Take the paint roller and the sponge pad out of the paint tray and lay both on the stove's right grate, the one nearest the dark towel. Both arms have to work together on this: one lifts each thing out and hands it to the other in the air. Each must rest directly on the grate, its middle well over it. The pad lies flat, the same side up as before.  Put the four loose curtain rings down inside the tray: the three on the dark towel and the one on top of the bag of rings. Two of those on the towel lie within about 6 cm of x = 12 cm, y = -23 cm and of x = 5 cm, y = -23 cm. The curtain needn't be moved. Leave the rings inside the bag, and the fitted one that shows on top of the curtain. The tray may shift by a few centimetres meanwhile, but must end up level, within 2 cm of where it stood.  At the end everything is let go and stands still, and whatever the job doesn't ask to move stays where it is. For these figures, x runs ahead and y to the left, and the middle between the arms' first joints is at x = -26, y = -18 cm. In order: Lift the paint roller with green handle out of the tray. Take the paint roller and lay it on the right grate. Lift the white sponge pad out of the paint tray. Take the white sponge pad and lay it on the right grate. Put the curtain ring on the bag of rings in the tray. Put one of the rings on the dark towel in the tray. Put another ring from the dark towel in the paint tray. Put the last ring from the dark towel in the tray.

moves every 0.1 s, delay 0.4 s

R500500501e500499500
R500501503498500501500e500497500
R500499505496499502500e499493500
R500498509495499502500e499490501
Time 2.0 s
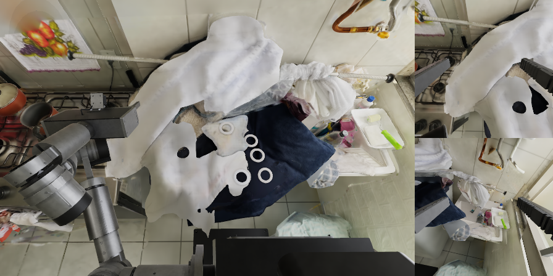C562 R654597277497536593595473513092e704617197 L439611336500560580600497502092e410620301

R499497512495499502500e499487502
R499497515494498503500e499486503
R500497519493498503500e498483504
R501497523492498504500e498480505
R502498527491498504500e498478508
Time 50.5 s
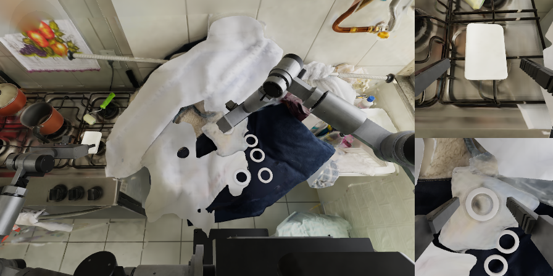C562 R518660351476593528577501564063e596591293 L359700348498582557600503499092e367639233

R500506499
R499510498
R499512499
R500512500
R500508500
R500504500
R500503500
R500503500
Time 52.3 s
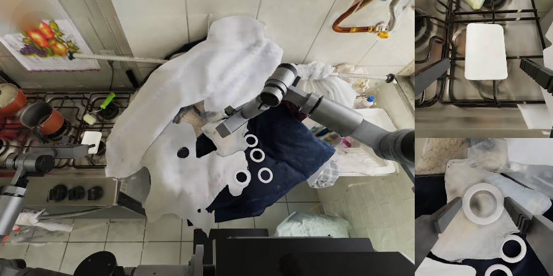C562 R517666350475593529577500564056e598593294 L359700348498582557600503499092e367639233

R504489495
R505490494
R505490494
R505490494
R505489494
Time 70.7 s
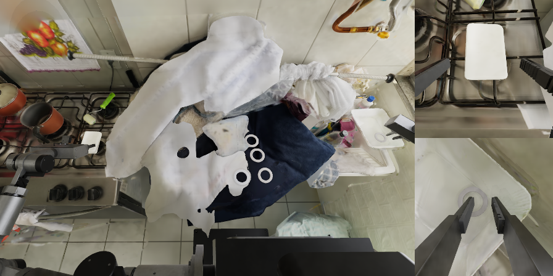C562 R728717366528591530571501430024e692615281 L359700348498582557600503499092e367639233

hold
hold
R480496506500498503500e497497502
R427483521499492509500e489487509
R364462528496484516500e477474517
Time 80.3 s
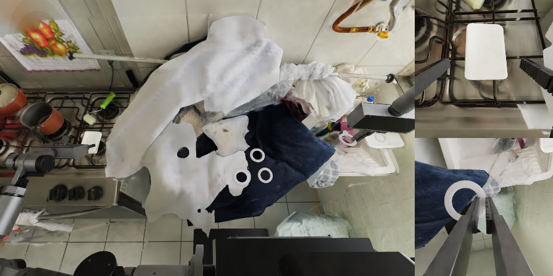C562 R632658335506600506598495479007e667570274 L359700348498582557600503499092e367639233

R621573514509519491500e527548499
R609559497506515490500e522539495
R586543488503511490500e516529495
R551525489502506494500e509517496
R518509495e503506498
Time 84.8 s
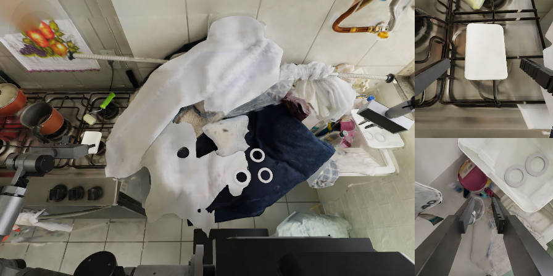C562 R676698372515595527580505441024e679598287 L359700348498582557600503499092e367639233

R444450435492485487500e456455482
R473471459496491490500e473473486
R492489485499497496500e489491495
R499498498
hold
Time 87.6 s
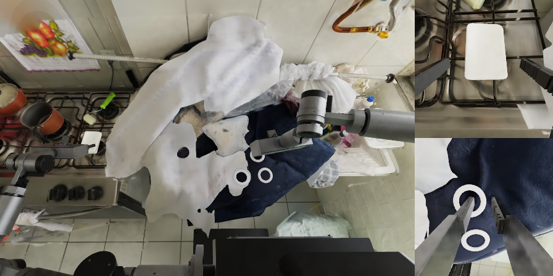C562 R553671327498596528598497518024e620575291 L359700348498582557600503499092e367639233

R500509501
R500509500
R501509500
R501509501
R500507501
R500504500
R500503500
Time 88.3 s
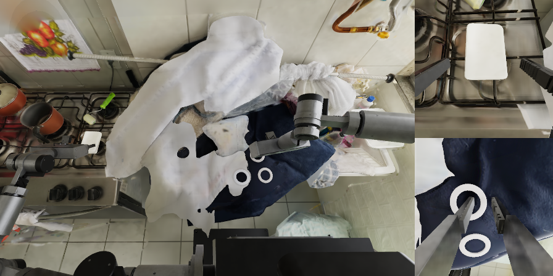C562 R553675327498596528598497518024e619576292 L359700348498582557600503499092e367639233

R500503500
R500502500500500500494
R500500500500500500494
R500500500500500500489
R500500500500500500490
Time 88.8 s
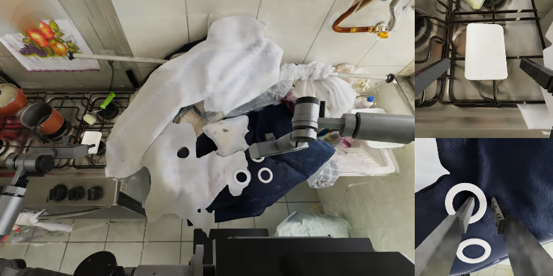C562 R553678328498596528598497518024e619578293 L359700348498582557600503499092e367639233

R500500500500500500492
R500500500500500500494
R500500500500500500495
R500500500500500500495
R500500500500500500495
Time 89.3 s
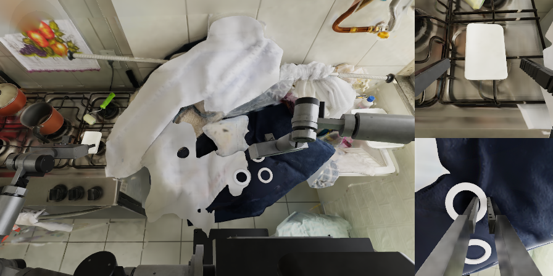C562 R553678328498596528598497518011e619578293 L359700348498582557600503499092e367639233

R505499500500500500504
R510497502
R507498502
R507498501
R509497501
R507498502
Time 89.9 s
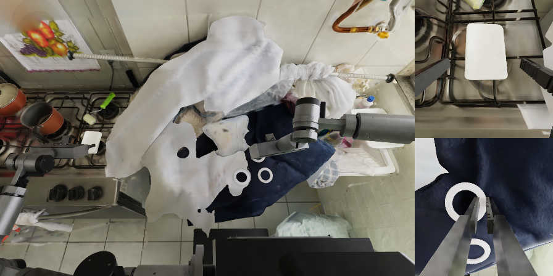C562 R554678327497596528598497518009e620577293 L359700348498582557600503499092e367639233

R505494501
R504489500
R503487500
R503487500
R503487500
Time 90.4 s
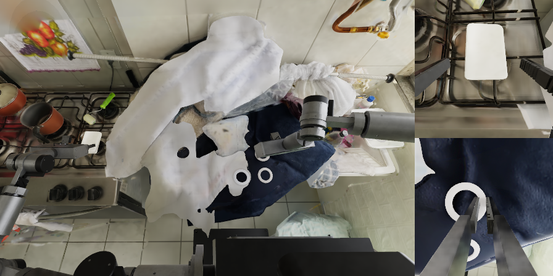C562 R559677328498596528598497518009e624576292 L359700348498582557600503499092e367639233

R503487500
R501492501
R500498501
hold
hold
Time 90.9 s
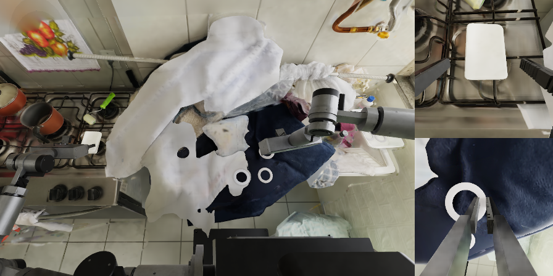C562 R561671328498596528598497518009e626574291 L359700348498582557600503499092e367639233

hold
R504498502e504500500
R517494508498503501500e514499500
R535490514495507501500e528498498
R550486517493510503500e540499496
R561483517492511505500e552500492
R570482514491512507500e559502488
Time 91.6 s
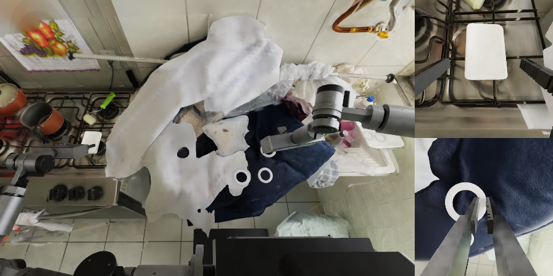C562 R563668329498596527599497517009e630573290 L359700348498582557600503499092e367639233

R574484507489513510500e563506482
R575485500489513513500e565510476
R573487494489512516500e564514471
R568489489490511518500e560519467
R560491485493510518500e554521465
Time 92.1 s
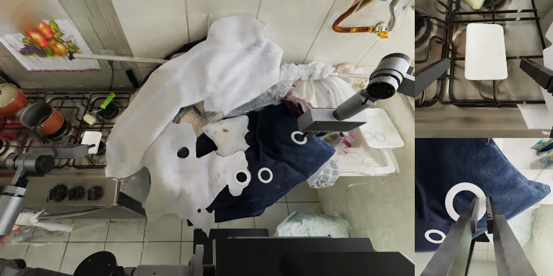C562 R594660337493599513600507498009e654574285 L359700348498582557600503499092e367639233

R552493482495508519500e547522463
R543495482496507518500e538522466
R534496484497506515500e529520471
R524498487499504512500e520515478
R514499493500503507500e511509486
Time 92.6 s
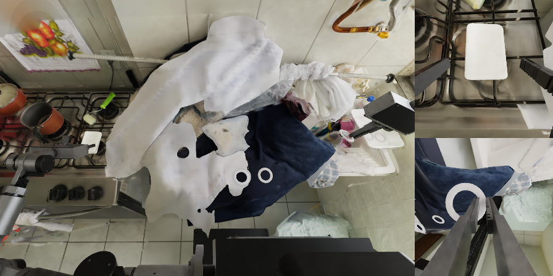C562 R630654332464593500591535476009e685582269 L359700348498582557600503499092e367639233

R505499498e504504495
hold
hold
hold
hold
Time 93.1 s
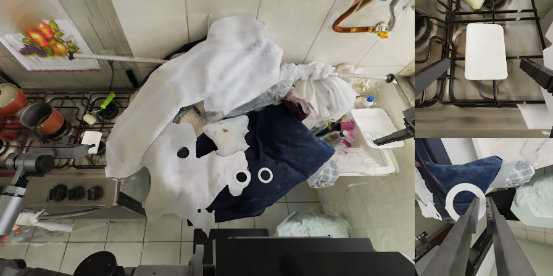C562 R644653325445583501579552468009e698590257 L359700348498582557600503499092e367639233

R507508510500503497500e498501505
R525531536500511490500e494503518
R550558564502520482500e488508533
R574577580504525475500e483515543
R592587581505525470500e478525551
R600586571507521467500e475534551
R595575558508515467500e476540544
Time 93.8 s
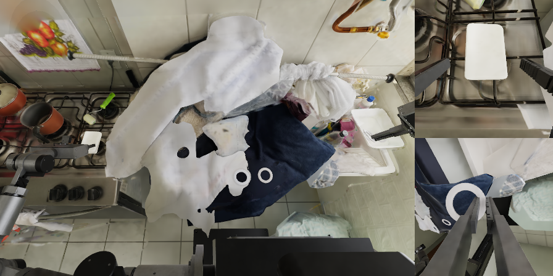C562 R649658333451587505579548462009e697591260 L359700348498582557600503499092e367639233

R579559544508509471500e477542536
R556543530506504478500e481536525
R531525515503501488500e488523514
R510510505501500496500e496508505
R501502501
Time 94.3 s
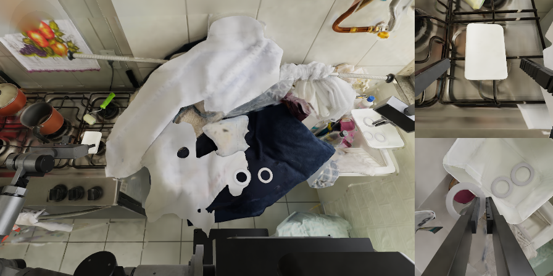C562 R698700373511595528573511432008e686605285 L359700348498582557600503499092e367639233

hold
hold
hold
R501505501
R501510503
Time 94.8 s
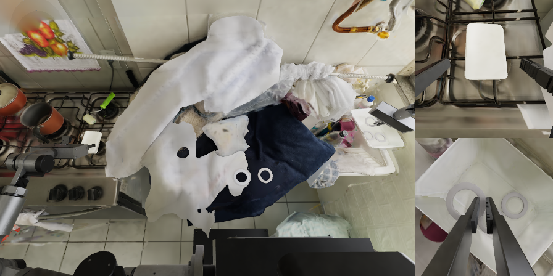C562 R713712382531589533571500430008e680616292 L359700348498582557600503499092e367639233

R501511503
R500511503
R500511502
R500511502
R500511501
R500512500
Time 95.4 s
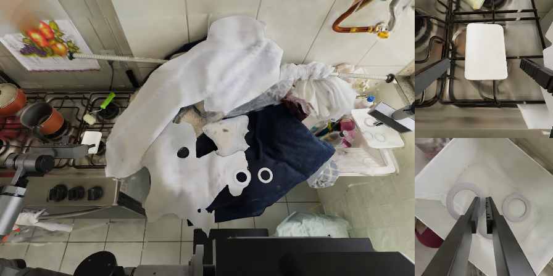C562 R715715383532589533571500430008e679619294 L359700348498582557600503499092e367639233

R500509500
R500507500
R500504500500500500516
R499501500500500500516
R500500500500500500509
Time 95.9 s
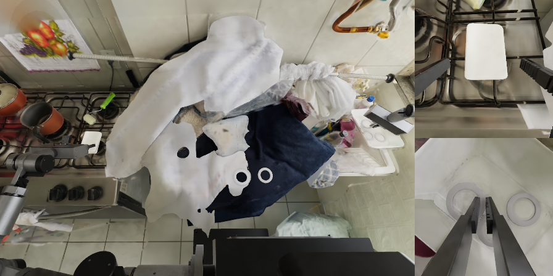C562 R715721384532589533571500430008e677624295 L359700348498582557600503499092e367639233

hold
hold
hold
R499494500
R499489500
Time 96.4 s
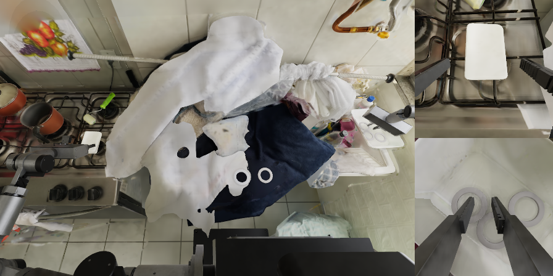C562 R715723384532589533571500430024e677624295 L359700348498582557600503499092e367639233

R499487500
R499487499
R500487499
R500487499
R499487499
R499487499
R500493499
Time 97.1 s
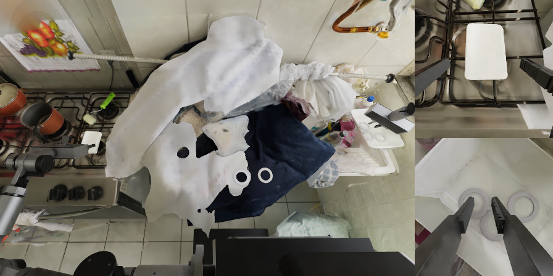C562 R713718384531589533571500430024e678621294 L359700348498582557600503499092e367639233

hold
hold
hold
R495496497499500502500e503495497
R479485487497499508500e508483491
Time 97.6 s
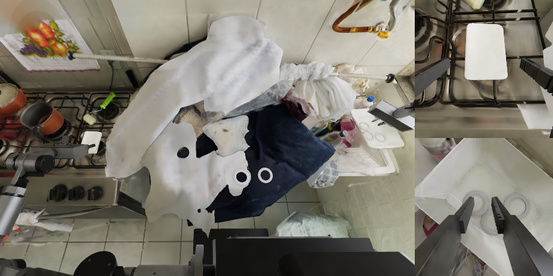C562 R713712383531589533571501430024e679616293 L359700348498582557600503499092e367639233

R461469473494498515500e515469481
R443456459491495520500e519462472
R432446447489491522500e521461465
R430442439489488523500e520466461
R436444437491487521500e519473461
R449454445493488516500e515481467
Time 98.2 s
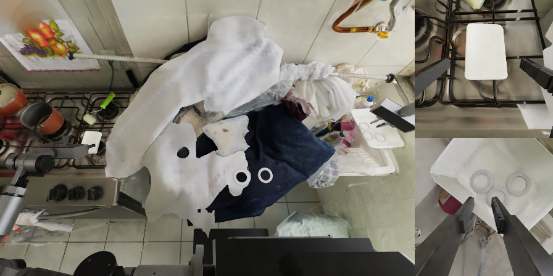C562 R700703374515595526573507432024e683608287 L359700348498582557600503499092e367639233

R470471465496492509500e508490480
R490489487499497503500e503496492
R499498499
hold
hold
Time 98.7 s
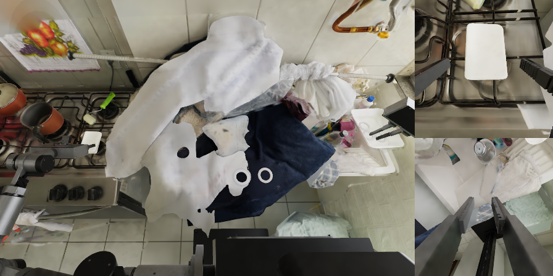C562 R669677345479597509580523445024e692593270 L359700348498582557600503499092e367639233

hold
R492497503501499499500e497498502
R469491510503495497500e489491509
R439483516506490494500e476482518
R412477516509486492500e464475524
R392476508511482490500e453470525
R380479492513479490500e443467523
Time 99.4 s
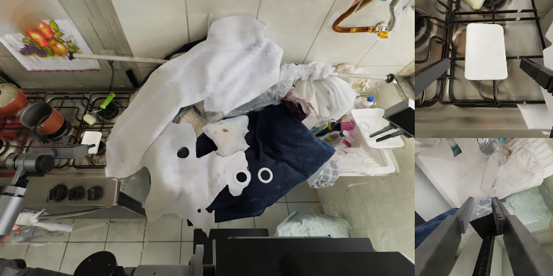C562 R663674342477597507583523449024e691590269 L359700348498582557600503499092e367639233

R376486473514477491500e436467517
R382497454513475492500e432469511
R397507439512475493500e432473504
R418515432509477494500e437479499
R441520435506480495500e445485496
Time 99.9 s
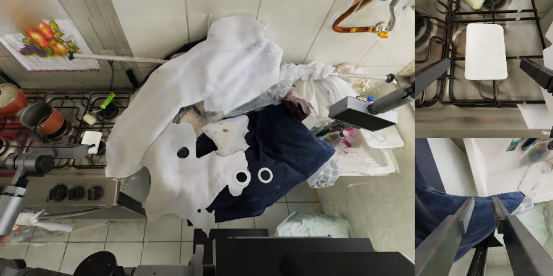C562 R609663344488597521597516480024e668576280 L359700348498582557600503499092e367639233

R463519448504485496500e458490494
R481513468502491498500e475495496
R494505489501497499500e492498498
hold
hold
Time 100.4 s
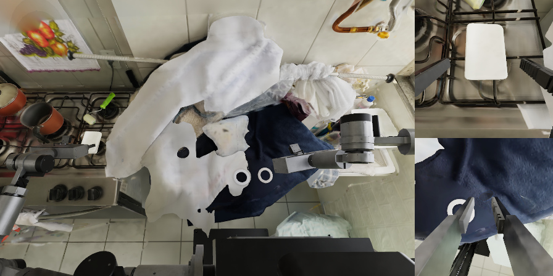C562 R564669311487594533597506522024e637565281 L359700348498582557600503499092e367639233

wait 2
R499504501e497502502
R496512503501500499500e489504504
R496514503e486503503
R498508500e493502502
R500501500
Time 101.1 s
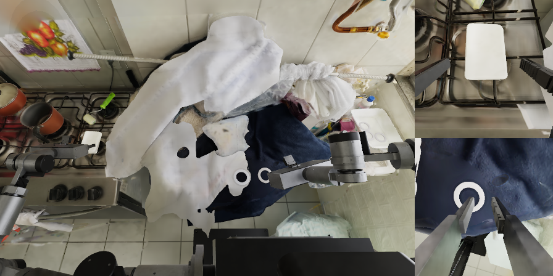C562 R560672306486593534596504527024e631564281 L359700348498582557600503499092e367639233

hold
hold
hold
R500504501
R500508502
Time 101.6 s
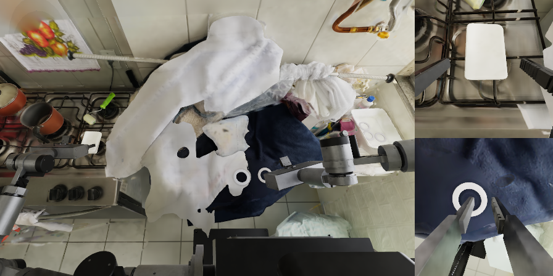C562 R559675307487593535596503527024e628565282 L359700348498582557600503499092e367639233

R500510502
R500509502
R500506501
R500504501
R500503501
R499503501
R500502500501500500494
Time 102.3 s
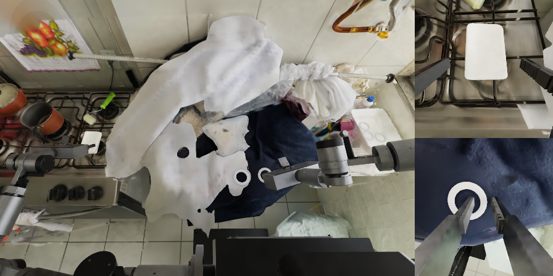C562 R559679308487593535596503527024e626566283 L359700348498582557600503499092e367639233

R500500500501500500494
R500500500500500500489
R500500500500500500490
R500500500500500500492
R500500500500500500494
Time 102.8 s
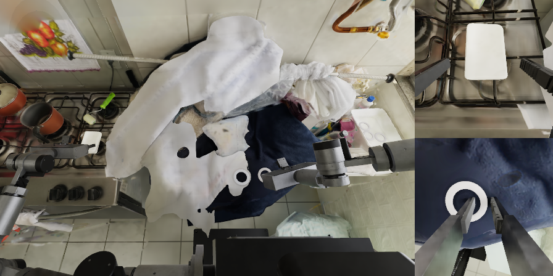C562 R559681308487593535596503527020e625566284 L359700348498582557600503499092e367639233

R500500500500500500494
R500500500500500500495
R500500500500500500495
R505499501500500500504
R510498503
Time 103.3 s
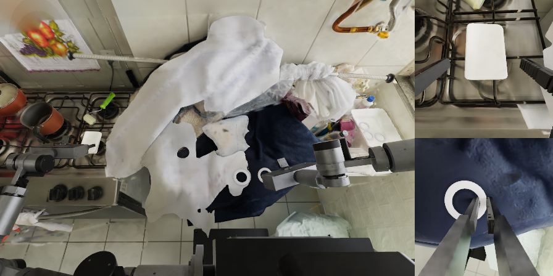C562 R559681308487593535596503527010e625566283 L359700348498582557600503499092e367639233

R507498502
R506498502
R508498503
R508498502
R505494501
R503489500
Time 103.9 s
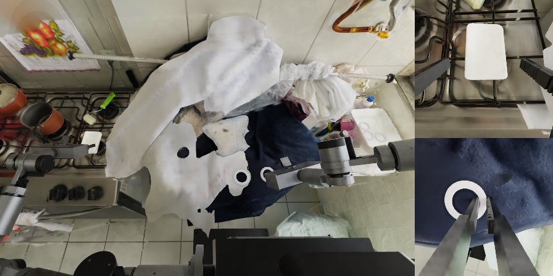C562 R562680309487593535596503527010e628566283 L359700348498582557600503499092e367639233

R503487500
R503487500
R503487500
R503487501
R502493501
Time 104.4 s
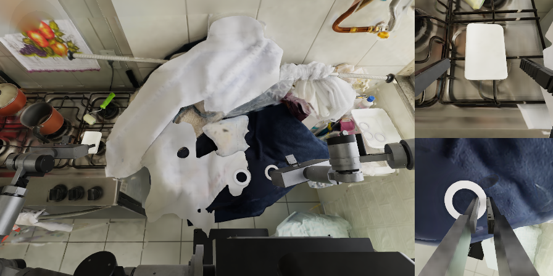C562 R565677310488593535596503527010e633565282 L359700348498582557600503499092e367639233

hold
hold
hold
R504497506500502500500e504501500
R516488522499506500500e517502500
